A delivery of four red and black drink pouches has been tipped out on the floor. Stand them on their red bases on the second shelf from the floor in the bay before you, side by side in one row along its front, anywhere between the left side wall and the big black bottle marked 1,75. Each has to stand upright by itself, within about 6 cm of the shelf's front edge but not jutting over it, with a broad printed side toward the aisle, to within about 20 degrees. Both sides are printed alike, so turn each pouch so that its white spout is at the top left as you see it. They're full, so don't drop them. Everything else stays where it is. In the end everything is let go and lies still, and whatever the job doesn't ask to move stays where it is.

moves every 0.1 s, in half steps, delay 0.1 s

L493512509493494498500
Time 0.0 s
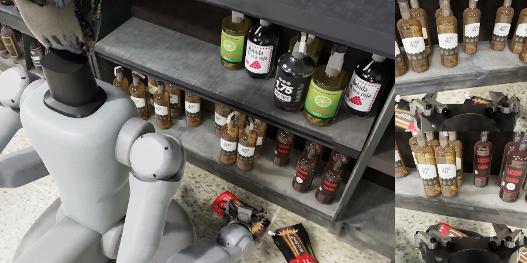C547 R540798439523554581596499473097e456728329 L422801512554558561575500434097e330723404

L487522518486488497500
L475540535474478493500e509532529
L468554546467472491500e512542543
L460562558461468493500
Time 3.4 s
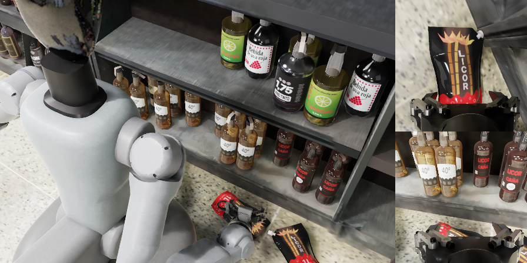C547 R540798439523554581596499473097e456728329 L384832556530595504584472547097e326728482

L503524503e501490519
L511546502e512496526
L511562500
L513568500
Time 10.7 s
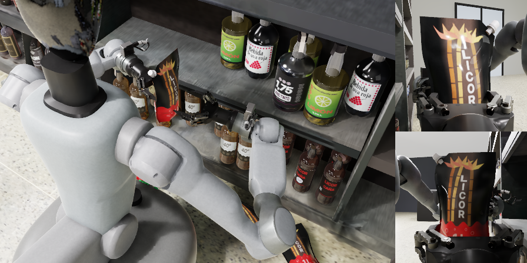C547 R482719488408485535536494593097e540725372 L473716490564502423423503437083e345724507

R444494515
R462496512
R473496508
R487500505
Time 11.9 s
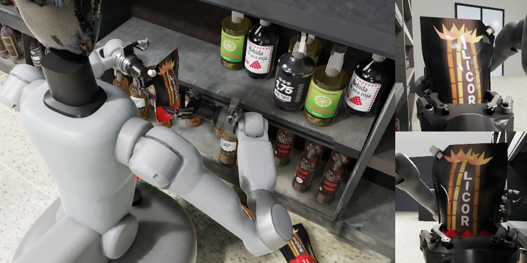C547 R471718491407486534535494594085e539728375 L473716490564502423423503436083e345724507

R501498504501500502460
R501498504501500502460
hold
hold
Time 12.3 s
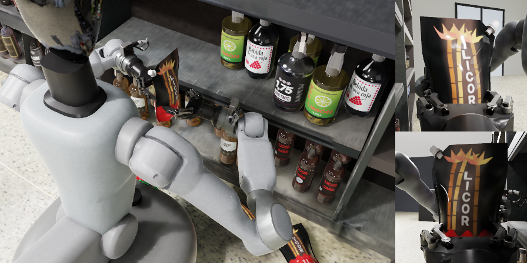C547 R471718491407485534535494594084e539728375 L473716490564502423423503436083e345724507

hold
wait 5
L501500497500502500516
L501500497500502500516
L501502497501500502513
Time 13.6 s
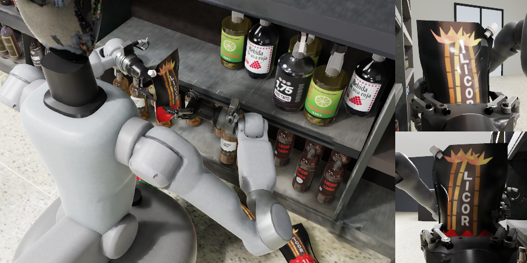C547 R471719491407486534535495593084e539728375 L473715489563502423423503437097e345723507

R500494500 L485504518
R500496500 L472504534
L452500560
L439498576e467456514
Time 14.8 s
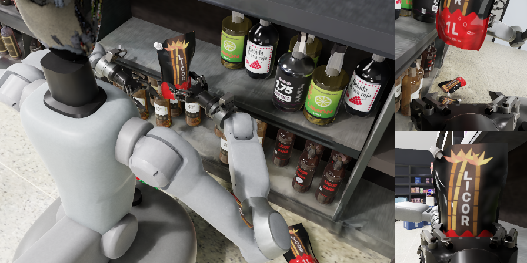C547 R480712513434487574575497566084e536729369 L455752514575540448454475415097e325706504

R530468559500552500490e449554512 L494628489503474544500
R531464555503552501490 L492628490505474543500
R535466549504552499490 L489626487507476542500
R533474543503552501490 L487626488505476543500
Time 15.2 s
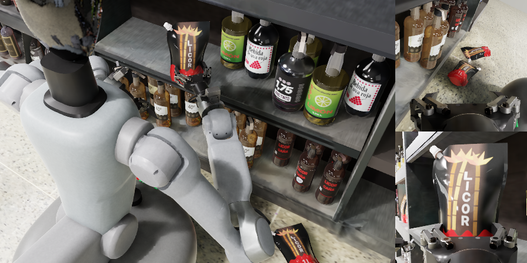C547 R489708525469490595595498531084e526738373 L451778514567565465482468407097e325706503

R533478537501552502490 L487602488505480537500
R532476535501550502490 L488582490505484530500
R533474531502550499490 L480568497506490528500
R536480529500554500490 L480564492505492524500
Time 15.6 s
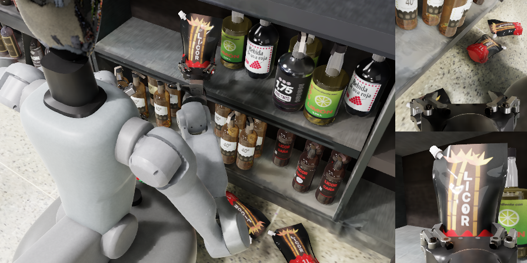C547 R498707533509492599600498491084e513749385 L449797512553582477504470405097e330705509

R531500527498550501490 L480568497505488526500
R524510523496544501490e446514584 L476574494507486530500
R517520517496536500490e474502567 L468584495509486537500e582478559
R511522513494528496490 L464592494509484541500e597492556
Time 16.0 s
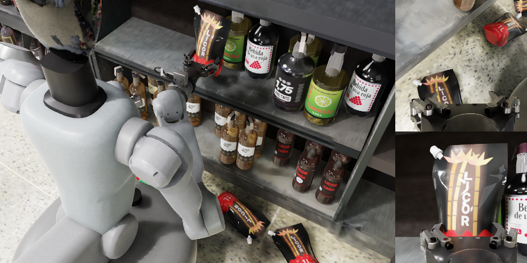C547 R506709538543496590590499457084e499755401 L444810511537592485520477405097e340700519

R503518508496518495490 L464586496508486540500
R503508503499512496490e513492523 L463578499509488537500
R500494500501506497490e539486518 L470562500507488531500e580516519
R500488500502502493490 L476548498508490527500e574512515
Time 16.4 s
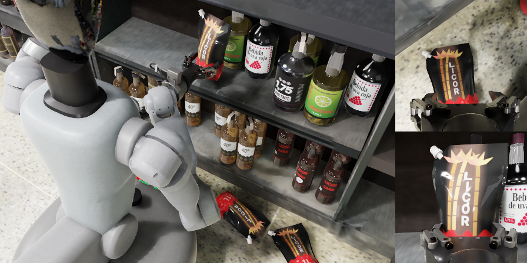C547 R507714539553500584584498447084e497755407 L437825509512599494535490407097e358702526

R499488498502500493490 L482532504507494519500
R501490497e541484508 L489520500504498511500
R501488497e538486509 L492510503e522492509
R501482497504502492490 L499504498e515488507
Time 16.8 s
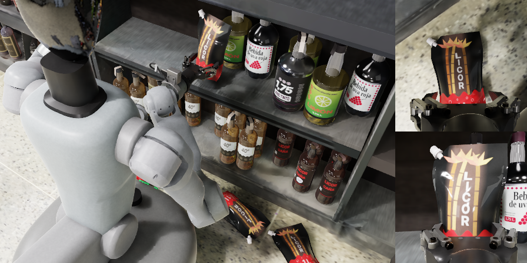C547 R507714540553500585585498447084e502753409 L434831509500600498539498408097e367704528

R500492496
hold
hold
hold
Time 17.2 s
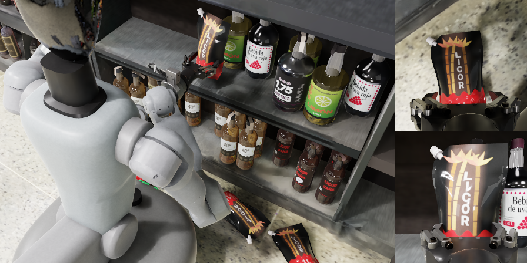C547 R507713539554498584584496446084e504752409 L434831509500600498539498408097e369703529

hold
hold
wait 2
R501502502505500496490
R501506502508500493490
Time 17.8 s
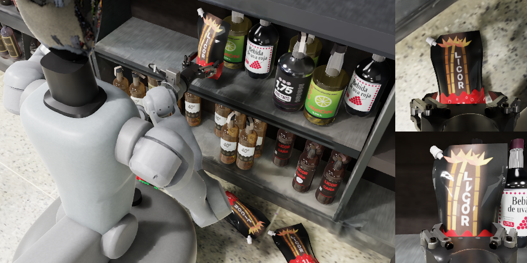C547 R507712539554496584584497446084e505752409 L434831509500600498539498408097e369703529

R501512502508500488490e541484489
R501516502508500488490e543484490
R503518501504500492490
R503520501
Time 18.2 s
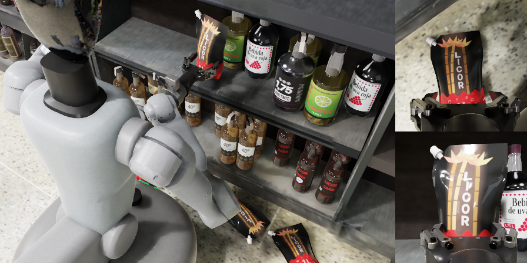C547 R507714540553488584584496446084e510750408 L434831509500600498539498408097e369703529

R502512499
R502514499
R502518499e511496496
R502516499e514494497
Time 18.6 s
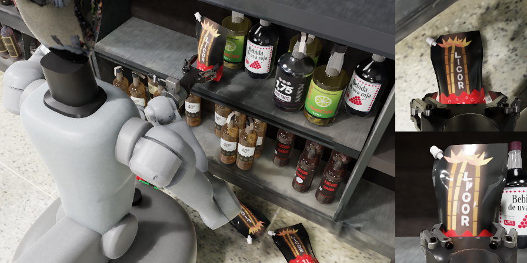C547 R507716540553487584584495446084e511749407 L434831509500600498539498408097e369703529

R503514501
R503514501
R503514501
R503518501
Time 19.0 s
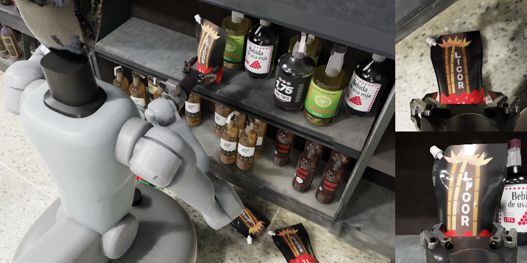C547 R507717540553487584584496446084e513749406 L434831509500600498539498408097e369703529

R500500500500500500490
hold
hold
hold
R500502500500500500514
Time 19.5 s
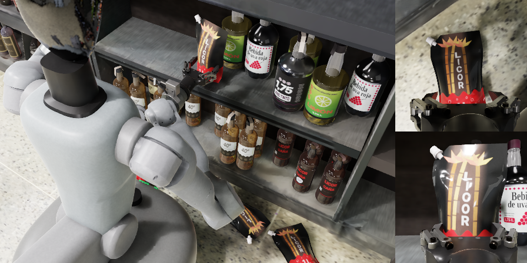C547 R507717540553486584584496446084e513749406 L434831509500600498539498408097e369703529

R500502500500500500514
R500502500500500500512
R503512501
R503516501
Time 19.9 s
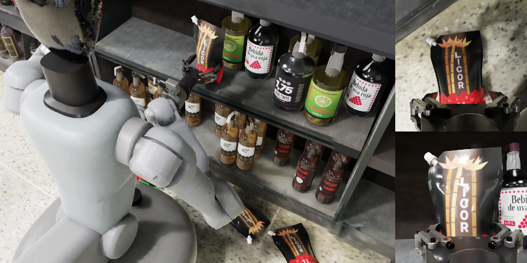C547 R507715540553485583584497446096e513749407 L434831509500600498539498408097e369703529

R503514501
R500512500
R491510486 L494520500502492499500
R481508473 L490538502506484498500
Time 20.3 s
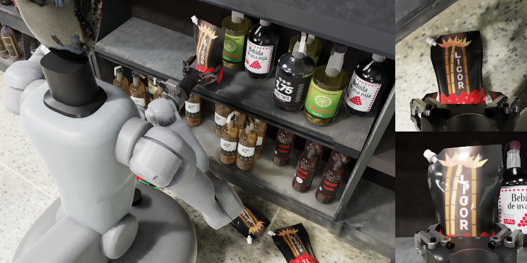C547 R507717539553486583584496446096e513749406 L434832509500600498540498408097e369703529

R466506455 L486538497506486498500
R459506443 L492526496504490499500e522496507
R458506445 L499542503e539500507
R464504454 L498564507
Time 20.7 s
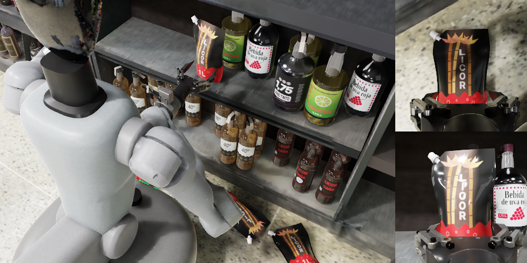C547 R502719530554486583584496445096e511750400 L434839508502600501548500412097e371706528

R475500467e476512470 L492568507
R483502478e475512473 L493558505
R492498490 L498538505
R497494497 L497526503e526502501
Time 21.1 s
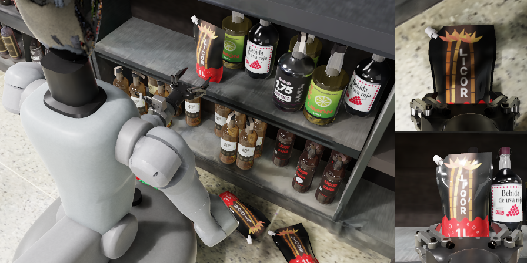C547 R497720524553486584584496446096e508752395 L433850509501600502548501412097e377710527

R499494498 L499514503e520494503
R500496500 L499504503
R500496500
hold
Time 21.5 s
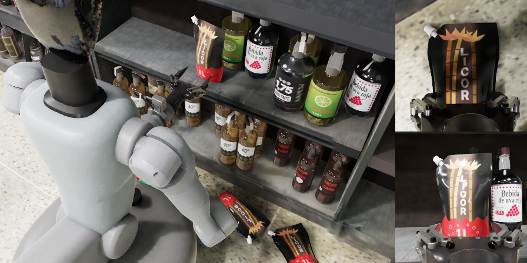C547 R497720524553486584584496446096e507752395 L433852509501600502548501412097e380710527

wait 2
L500500500500500500460
L500500500500500500460
L500500500500500500460
L498500501500500500460
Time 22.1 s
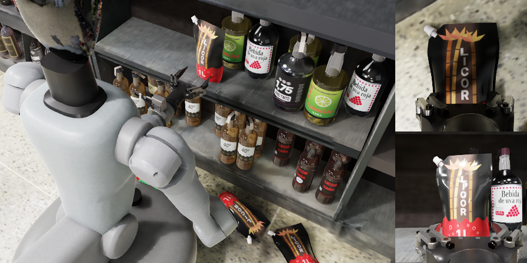C547 R497719524553486584584496446096e507752395 L433852509501600502548501412084e380710527

L498500501500500500460
L498502501500500500460
R513508484500500506500 L500478500
R526518471498500511500 L502456499
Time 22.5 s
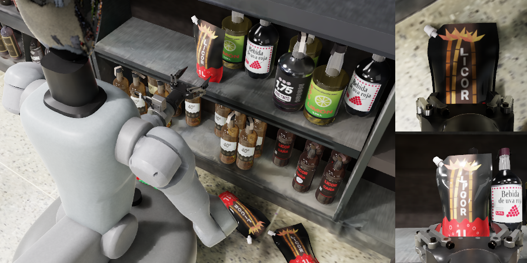C547 R497719524553486584584497446096e508752393 L433852509501600502548501412083e379709527

R545536449496502518500 L494418500504502494490
R559542433497502527500e504488402 L488392502512504485490
R567558422493504533500e499482387 L478372504522506473490
R573566415492506537500 L478362498529508464490
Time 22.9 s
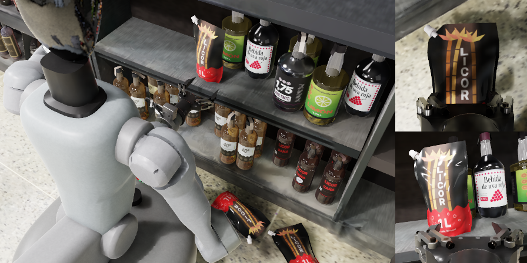C547 R505727513555497583583509445096e509750379 L429837512507599510547505412083e367700529

R568578419491510540500 L494352489532506458490
R564588425487514541500 L512350485533504456490
R555598435484518544500e466490438 L532348488532502454490e392472450
R552602440485522546500e450500452 L538350492530500455490e403482446
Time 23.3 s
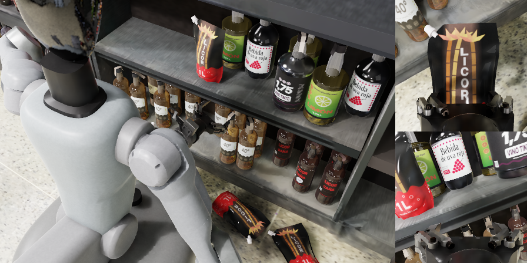C547 R516744498558521579573529438096e508746361 L426811514535588533547514413082e343689524

R547608448486526548500 L545352500528500455490
R546612451486528548500 L550350509528500455490
R541618455484530549500 L552352515528498455490
R539618456481532547500e427530521 L551356517525498459490
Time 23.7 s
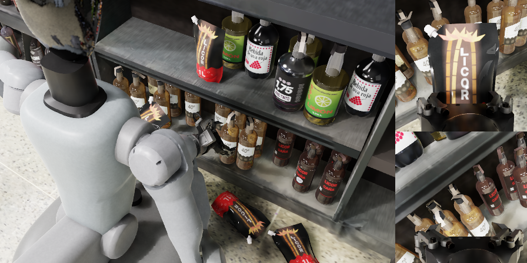C547 R523764488558550565548544424096e498747357 L435784516558564550552518417082e328685515

R534616460481532547500e423534535 L553356523523500459490e469492473
R530620459484534549500 L554350531523500459490e472496476
R529616464483536547500 L554348537524498461490
R529614464483536547500 L554348536523498464490
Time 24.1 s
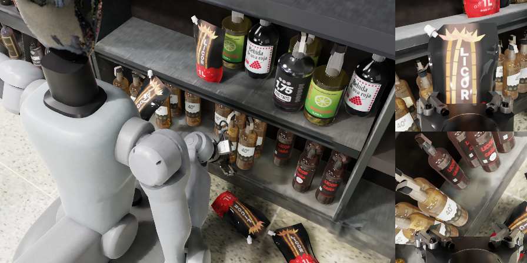C547 R528786481548576545514544411096e487752363 L445760522571539559558517420082e323683511

R525610465483534547500 L552344536521498464490
R526610461481536547500e529508549 L550340537520498463490
R525606463483536547500e548504544 L547340540519498465490e500502500
R530602459481534546500 L547342540520498467490e506508504
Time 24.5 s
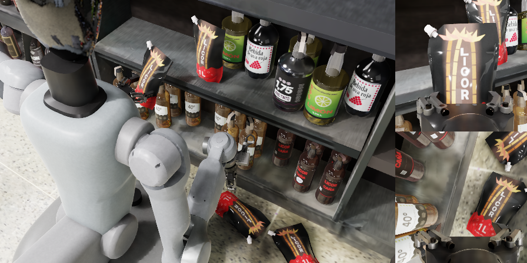C547 R532806476527593526477532408096e487756374 L454734531575515565563514424082e324682512

R526592461481532541500 L553356557518496468490
R520582469484532538500e552494536 L561374571516496468490
R511566477488526532500e559488521 L561414590514494474490
R522552473488518524500 L560454597511492477490
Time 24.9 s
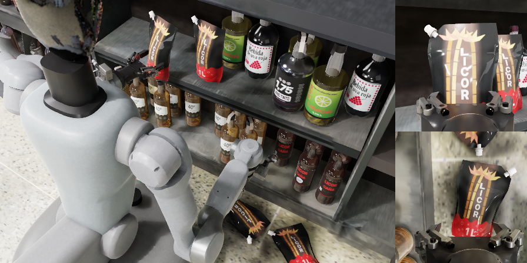C547 R537822472503599513451512414096e495756382 L466712543574495567568508427082e329685516

R512536485492512518500 L550488584507494485490e553540527
R509524490495510510500e540486500 L540496568507496489490e540538515
R502512495498504505500e543484484 L526498548504496492490
R507506491 L518494532504496492490
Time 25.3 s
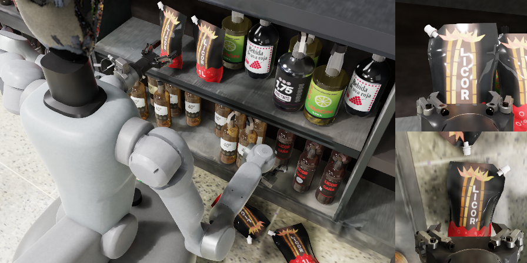C547 R539828470493599509442503418096e502754384 L475713559570488570571504430082e339691521

L509482514504500492490
Re513494495 L506474504504500494490
Re511494496 L503472501505500496490
L504472500505502496490
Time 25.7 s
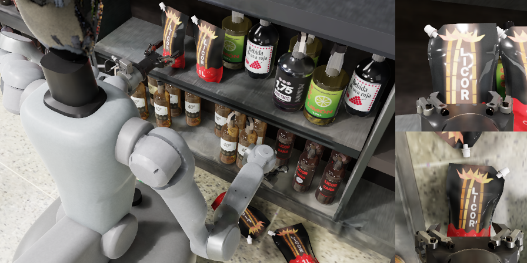C547 R540829469493599508443502418096e506752383 L477715561569487571572504431082e341693522

L506472498504502494490
L503472501504500494490
L502478499
L503486497
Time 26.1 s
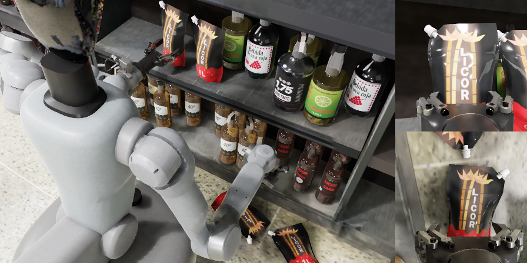C547 R540829469493599508443502418096e506752383 L477713562569485571572504431082e341693522

L503492497
L502494499
hold
hold
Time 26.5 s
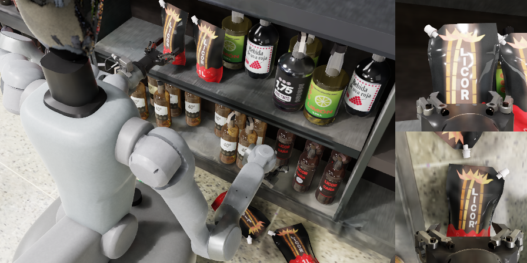C547 R540829469493599508443502418096e506752383 L477712562569484570572503430082e341693522

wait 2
L500506500
L500512500
L500516500
L498520501
L498522501
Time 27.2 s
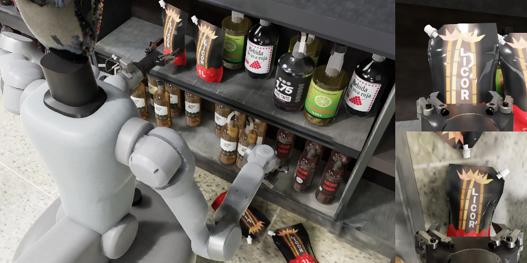C547 R540829469493599508443502418096e506752383 L478713561569484570571503430082e342693522

L498520501
L497520503
L498520501
L498520501
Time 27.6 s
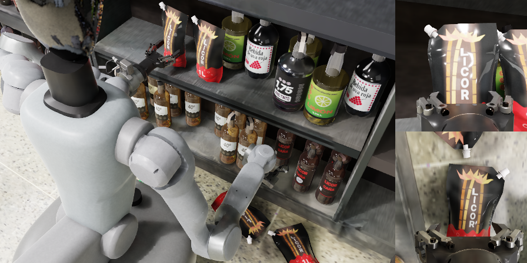C547 R540829469493599508443502418096e506752383 L478715561569483570571503430082e342694522

L498522501
L498520501
L498522501
L498528501
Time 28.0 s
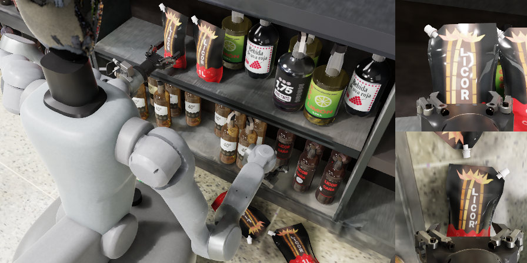C547 R540829469493599508443502418096e506752383 L478716561569482570571503430082e343695522

L500500500500500500490
hold
hold
L498504501
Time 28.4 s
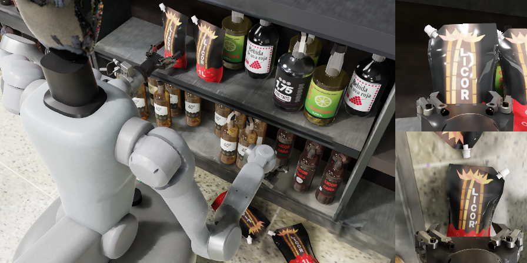C547 R540829469493599508443502418096e506752383 L478715561569482570571503430082e343695523

L498506501
L498504501
hold
L500504500500500500516
L500502500500500500516
L500502500500500500514
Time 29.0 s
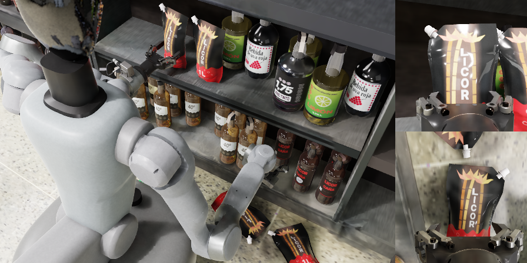C547 R540829469493599508443502418096e506752383 L478715561569481570571503430088e343695522

L498516501
L498518501
L498514501
L498508501
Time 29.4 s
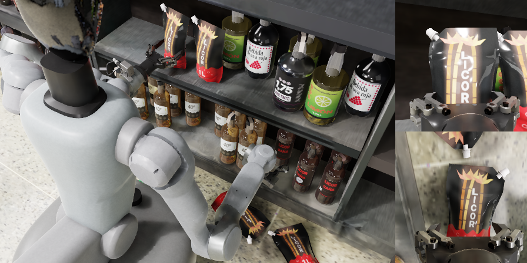C547 R540829469493599508443502418096e506752383 L478715561569481569571503430096e343695522

R486516497496512501500 L488508490
R471532496492524503500 L477510479
R468532495492522503500 L464514460
R475524495495514504500e511494490 L455514448
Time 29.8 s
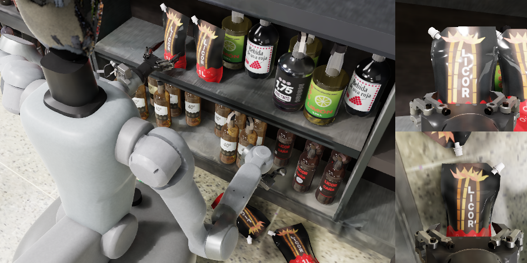C547 R538832469493600506434499425096e504753384 L475716558569481570571503430096e340695521

R485544499498506501500e520492490 L458514450
R495570493 L463512458e467506474
R488572496 L474506471e475508479
R485560499 L482504481
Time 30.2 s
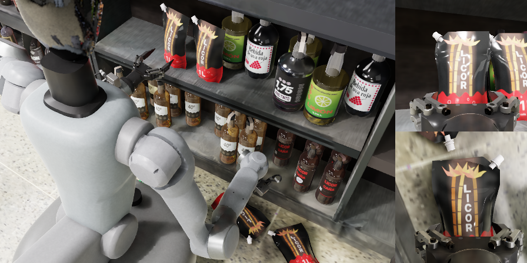C547 R535842469493600505431499428096e505753384 L467719550569482570571503430096e335695517

R490538502 L492498490
R492526501e512496504 L497498497
R496512501e515494499
R502504495
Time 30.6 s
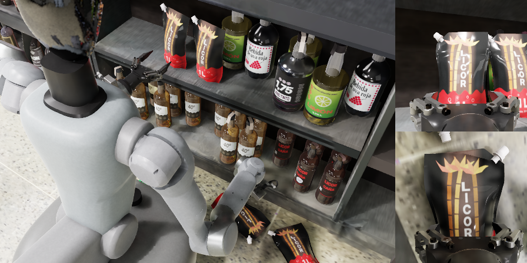C547 R533849470492600505431498428096e505753386 L466720548569482570571503430096e333696516

hold
hold
hold
R500502500500500500460
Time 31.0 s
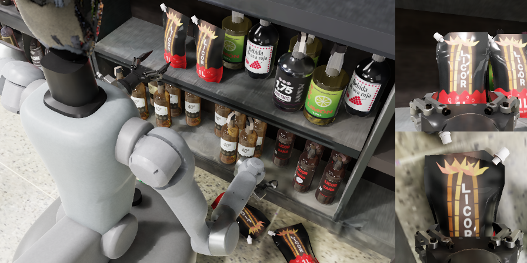C547 R534850470492600505431498427096e506753386 L465719548569482570571503430096e333695516

R500502500500500500460
R497500499500500500460
R497502499500500500460
R497502499500500500460
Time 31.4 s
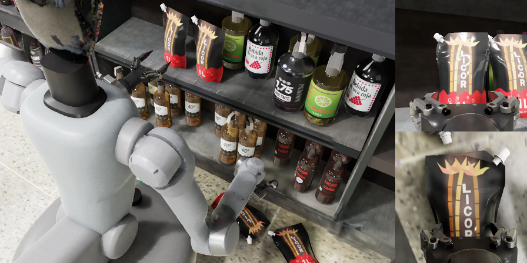C547 R534849470492600505431498428084e506753386 L465719548569482570571503430096e333695516

R497502499500500500460
R499478498 L500502496501504502500
R499456498 L500502494499510503500
R491420510509490495490 L496506489498516505500
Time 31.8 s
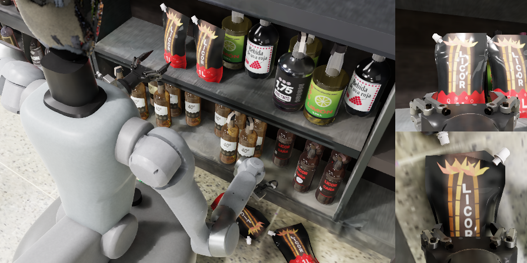C547 R533848468492600503431497428083e506752383 L466719547571482568569503428096e331694515

R486390531518480485490 L496504482498522507500
R463380539529468474490e509478416 L494506479499526509500
R446382545537458467490e507472404 L492504477501528508500
R430390541539452466490 L490506478500526506500
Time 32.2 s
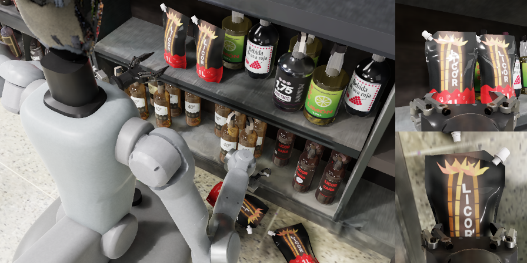C547 R527830471502599515444514419082e506749371 L465720543583486554555506417096e323686511

R430394541539450466490 L489508481498524507500
R430394541539452468490 L488508479498524507500
R431394538542454469490 L486504480500526506500
R428394537542452469490 L483506478500526506500
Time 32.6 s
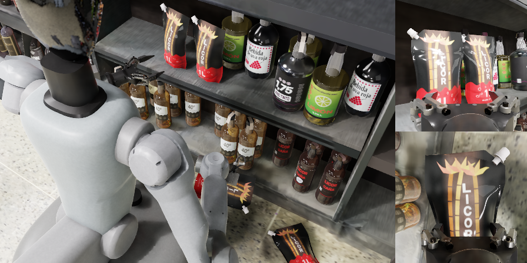C547 R512813475514589543479545413082e506742353 L463721537593491536537507407096e316678505

R430394535540452470490 L482506481500524506500
R433392538540454470490e514452446 L482504479500524506500
R435390539543454471490e517452455 L480504480502524506500
R438388540543454473490 L477504479502526506500
